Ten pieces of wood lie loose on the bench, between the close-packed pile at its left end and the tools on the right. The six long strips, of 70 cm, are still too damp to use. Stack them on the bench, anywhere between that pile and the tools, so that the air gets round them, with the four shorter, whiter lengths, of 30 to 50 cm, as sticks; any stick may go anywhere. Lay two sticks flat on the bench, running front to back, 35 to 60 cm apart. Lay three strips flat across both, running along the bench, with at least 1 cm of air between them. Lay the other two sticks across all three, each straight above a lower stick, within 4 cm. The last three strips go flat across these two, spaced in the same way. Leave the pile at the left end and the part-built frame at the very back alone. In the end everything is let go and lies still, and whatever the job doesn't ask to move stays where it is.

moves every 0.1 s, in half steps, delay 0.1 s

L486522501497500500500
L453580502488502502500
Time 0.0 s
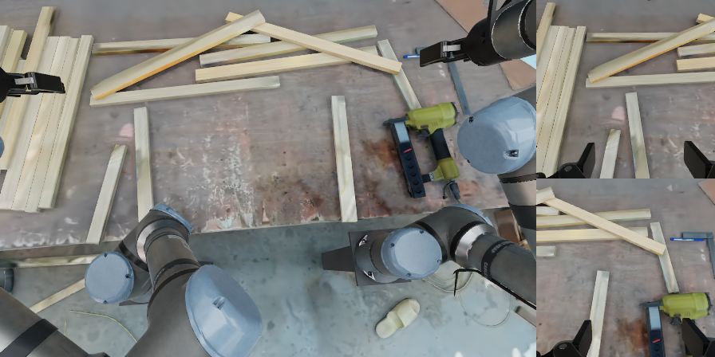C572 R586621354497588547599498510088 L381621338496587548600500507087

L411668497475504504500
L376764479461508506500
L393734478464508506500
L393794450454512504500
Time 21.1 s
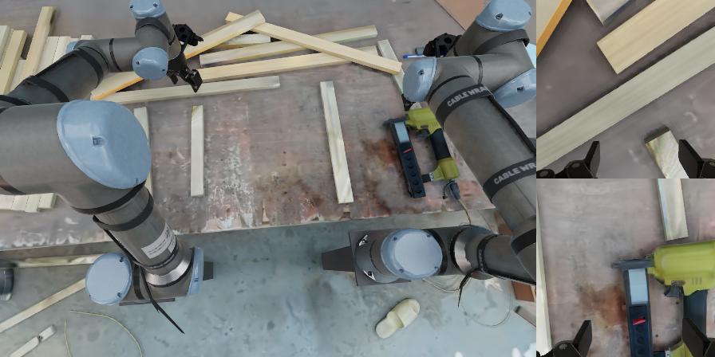C572 R605680360500600499600500507088 L425704402501600500588499453079

L444508704502580499500
L446512685502574499500
L449516659502568499500
L456518633502558499500
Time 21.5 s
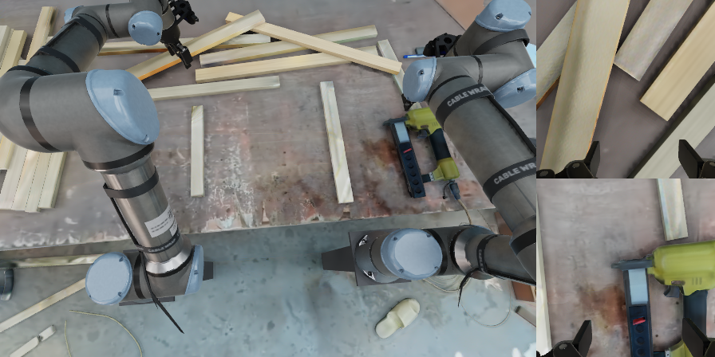C572 R605680360500600499600500507088 L418704427502600501568499427079

L463518604500548500500
L472516574500534500500
L482512545500522500500
L490508526500512500500
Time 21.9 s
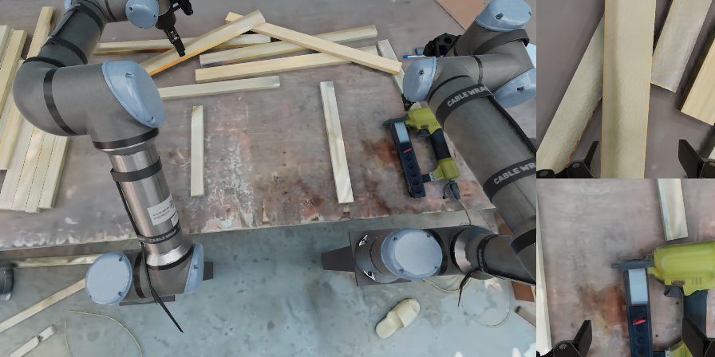C572 R605680360500600499600500507088 L413705442502600501550500413079

L494506512500506500500
L497504505
L497504503
hold
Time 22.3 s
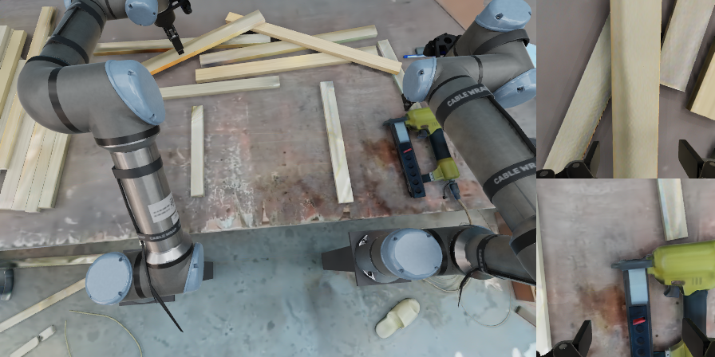C572 R605680360500600499600500507088 L413706443502600501548500412079

hold
hold
hold
hold
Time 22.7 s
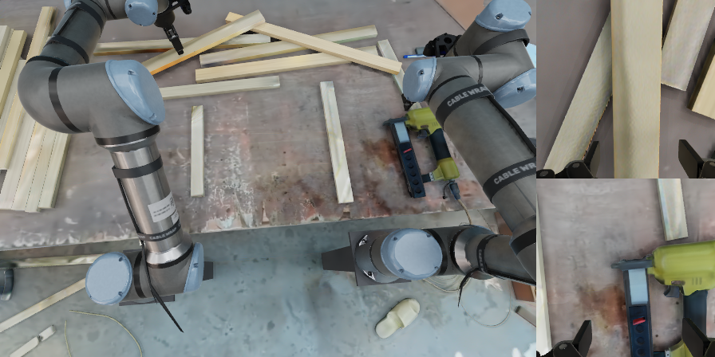C572 R605680361500600499600500507088 L412706444502600501547500412079

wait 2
L502508499
L502516499
L499524498
L499530498
L499534498
L499534498
L499536498
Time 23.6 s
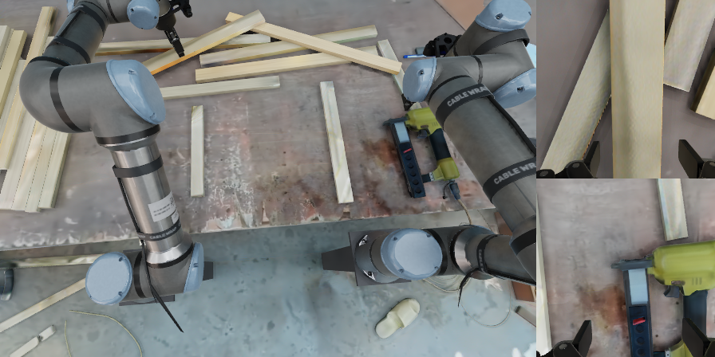C572 R605680361500600499600500507088 L412709443502600501547500412079

L500536500
L500532500
L500528500
L502520499500500500488
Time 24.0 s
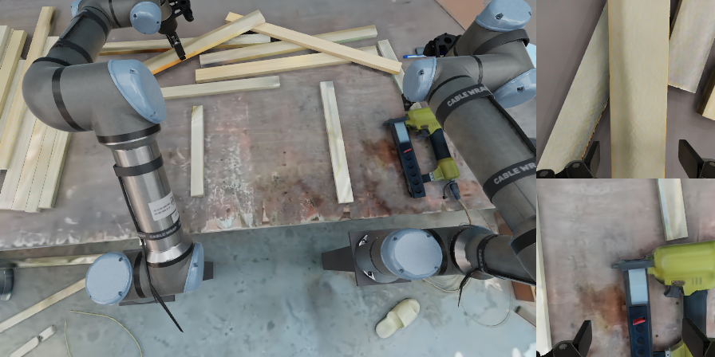C572 R605680361500600499600500507088 L412713444502600501548500412079

L502514499500500500488
L502508499500500500479
L502504499500500500479
L502502499500500500460
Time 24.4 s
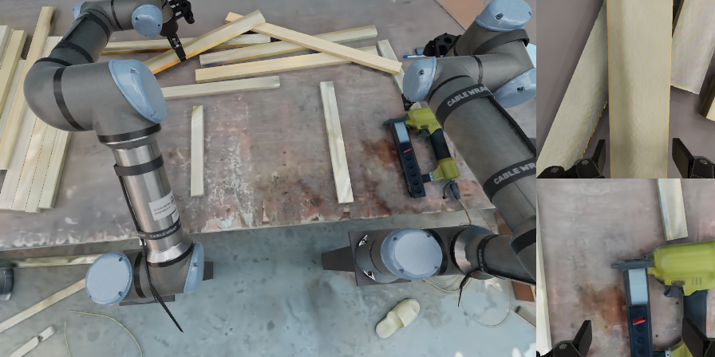C572 R605680361500600499600500507088 L412715443502600501548500412068

L500500500500500500460
L500500500500500500460
L500498500500500500460
L500486500500500500460
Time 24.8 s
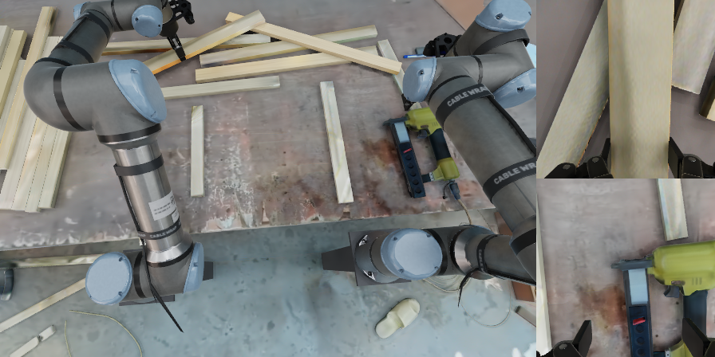C572 R605680361500600499600500507088 L412715443502600501548500412056

L500472500500500500460
L518444481500500500460
L534418462
L532422466
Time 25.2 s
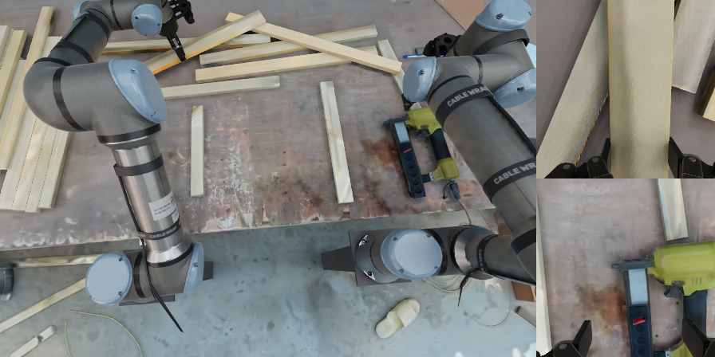C572 R605680361500600499600500507088 L413712442502600501548499412056

L526442472
L515462483
L507478492
L503486497
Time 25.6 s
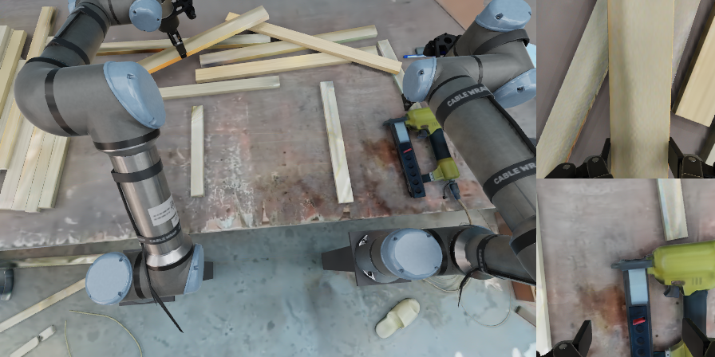C572 R605680361500600499600500507088 L416707439502600501548499412056

L502490499
L501494502
hold
hold
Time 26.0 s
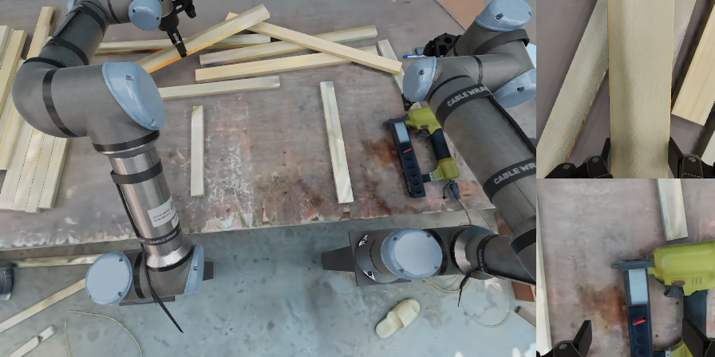C572 R605680361500600499600500507088 L417705438502600501548500412056

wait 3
L498504501
L497504500
L499506498
hold
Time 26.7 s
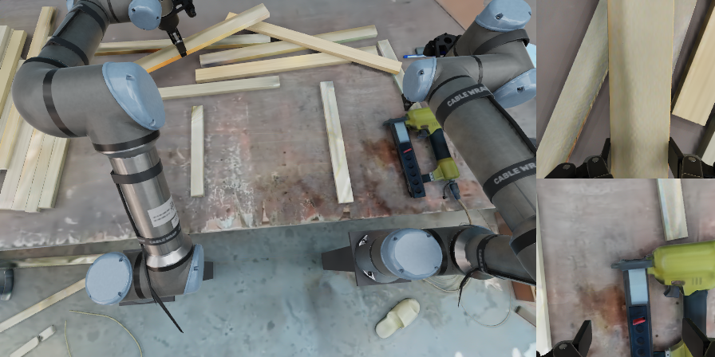C572 R605680361500600499600500507088 L417705439502600501548500412056

hold
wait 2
L518500491500502500490
L566502467500508500490
L636504429498516501490
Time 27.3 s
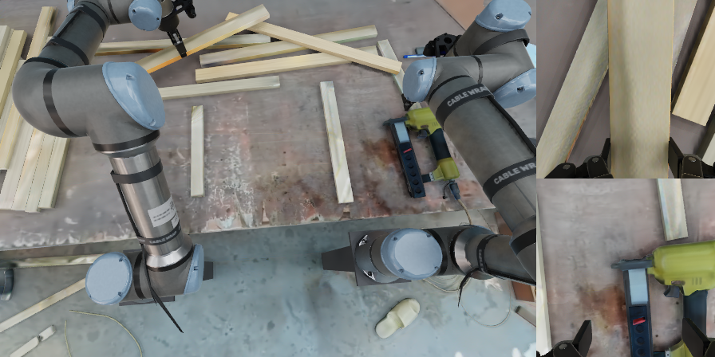C572 R605680361500600499600500507088 L417706438502600501547500412056

L712504378498524501490
L687502391501522502490
L729506341501528502490
L671504375501522502490
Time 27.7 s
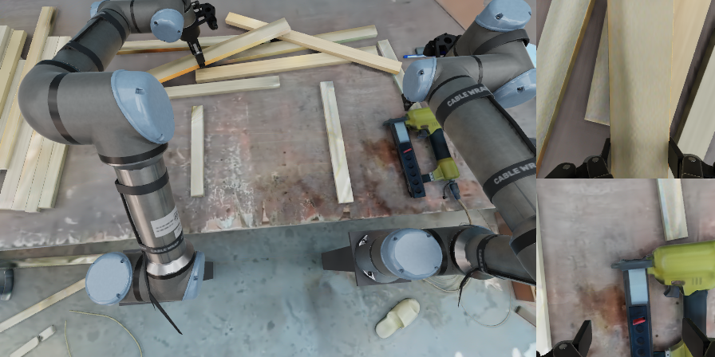C572 R605680361500600499600500507088 L436707427502600500540499408056

L707510320501528502490
L656506356501522502490
L688512300500528503490
L642508342500522500490
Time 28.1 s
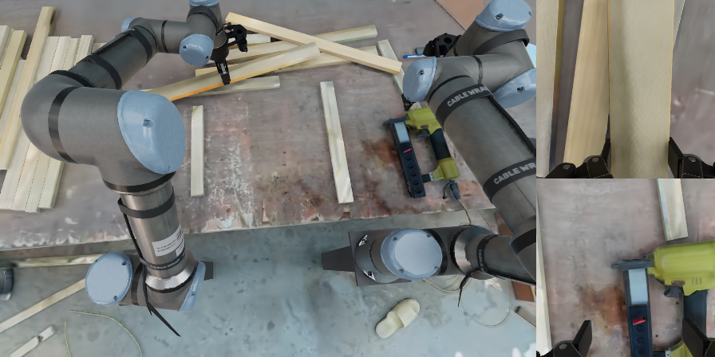C572 R605680361500600499600500507088 L459708409501600500530500405056

L661514288500526503490
L619510335500520500490
L628516292501524502490
L622520271501526502490
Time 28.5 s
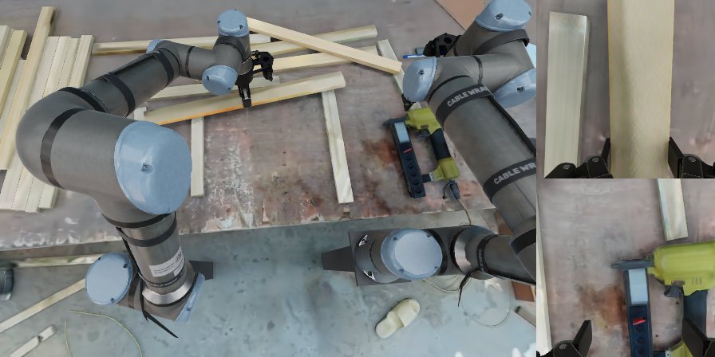C572 R605680361500600499600500507088 L479711384500600499520499402056

L594516314501522502490
L581514320501522502490
L558510358500516500490
L538506400500512500490
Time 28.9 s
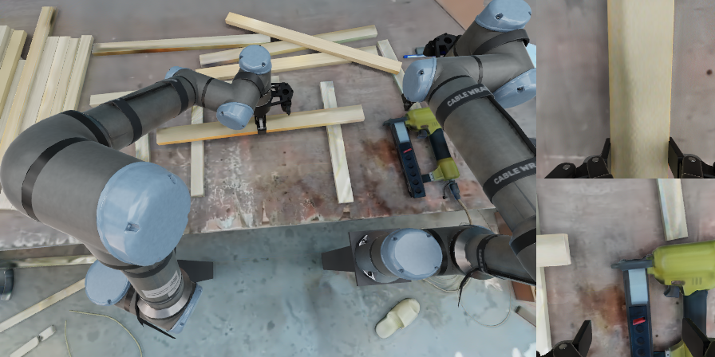C572 R605680361500600499600500507088 L490713361499600500510500401056

L524502437500508500490
L514500466
L507498484
L505496493
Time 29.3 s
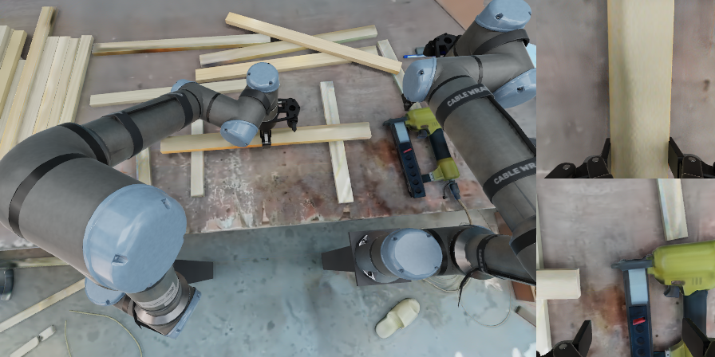C572 R605680361500600499600500507088 L493714354499600499507499400056

L503496497
L503496500
L501496502
hold
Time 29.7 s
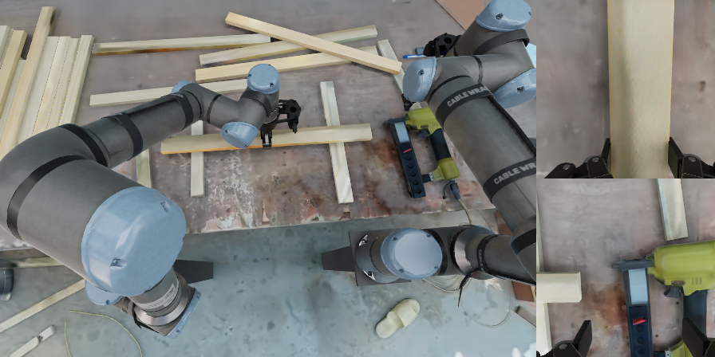C572 R605680361500600499600500507088 L493713353499600500507500400056

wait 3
L500506500
L499512498
L499518498
L499526498
L497530497
L499530498
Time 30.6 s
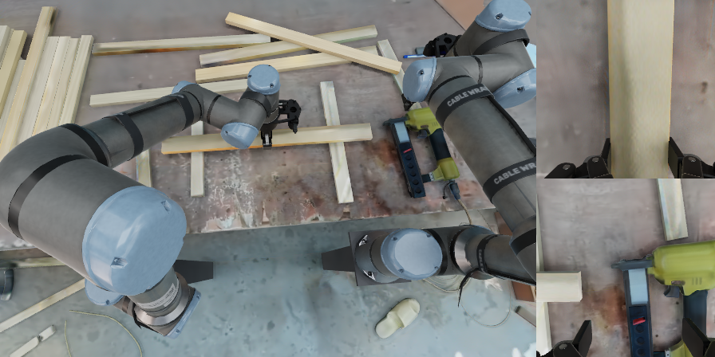C572 R605680361500600499600500507088 L494714353500600500507500400056

L499524498
L499520498
L497516497500498500517
L497512497500498500517
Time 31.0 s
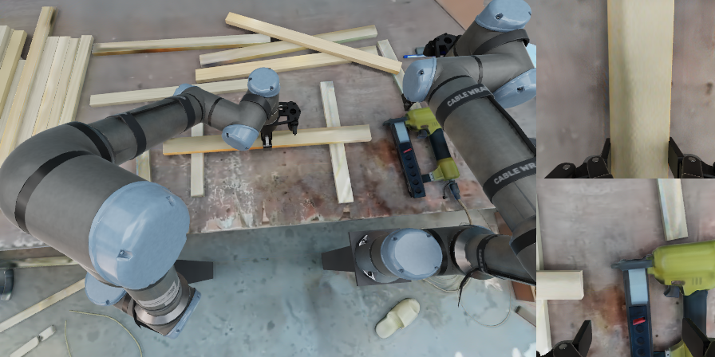C572 R605680360500600499600500507088 L494717353500600500507500400056

L497510497500500500517
L499508498500500500517
L500486497498500501515
L499464496
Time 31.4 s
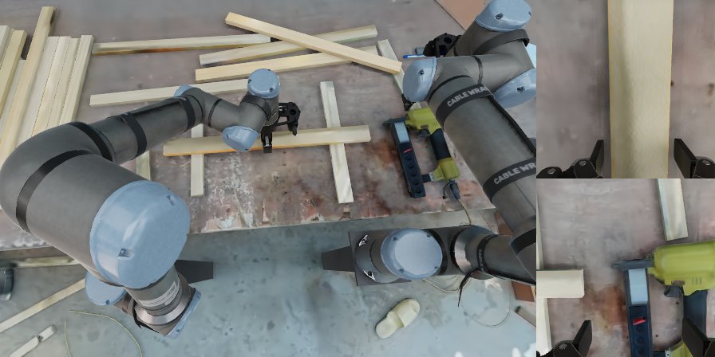C572 R605680360500600499600500507088 L494717353500600501507501400072

L471432495498500501515
L445402495500500500515
L410392493500500500515
L383390492500500500514
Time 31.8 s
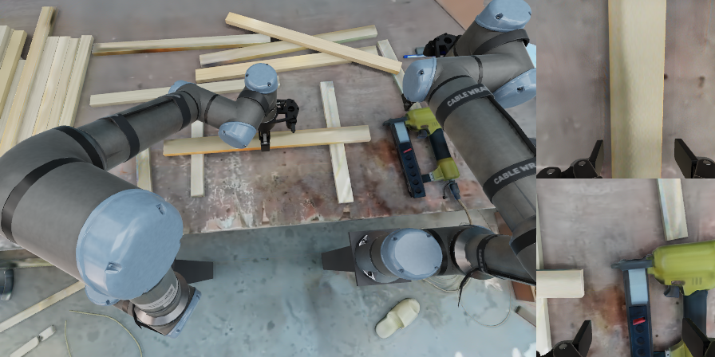C572 R605680360500600499600500507088 L491711353499600500507500400078

L365394488
L355398489
L351398487
L348400486
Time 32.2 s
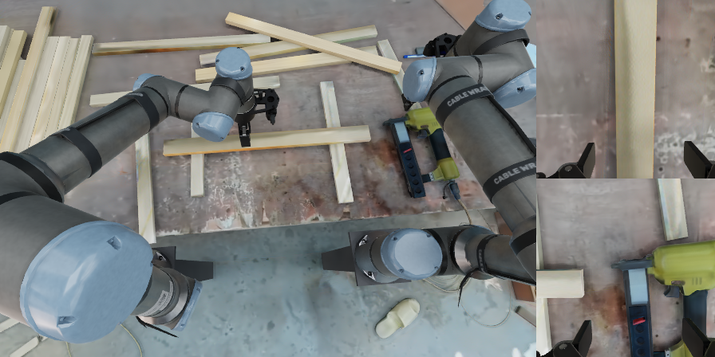C572 R605680360500600499600500507088 L473697352499600500507500400087

L347400485
L347400485
L347400485
L347400485
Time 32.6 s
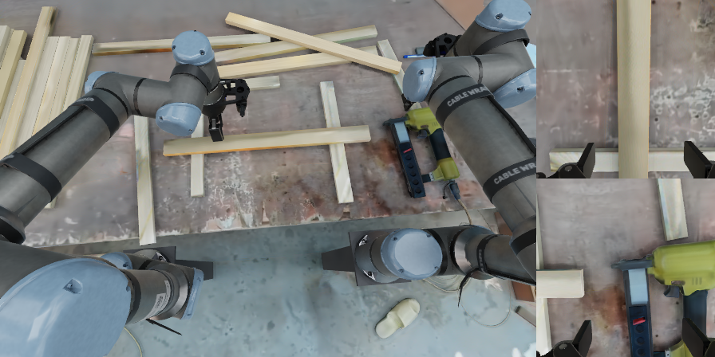C572 R605680360500600499600500507088 L455685351499600500507500400087

L347400485
L347400485
L348400486
L348400486
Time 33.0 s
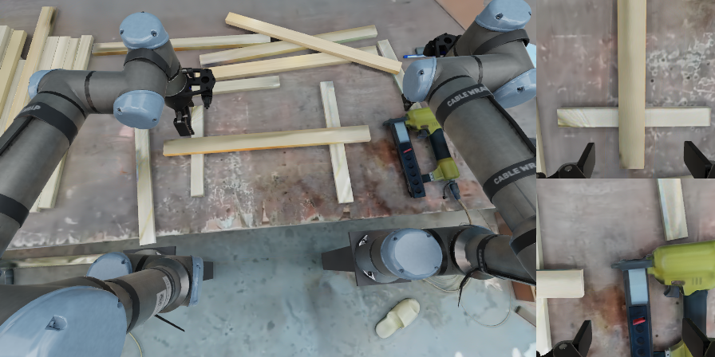C572 R605680360500600499600500507088 L439674349499600500507500400087

L386422489
L421446491
L457468494
L478482498
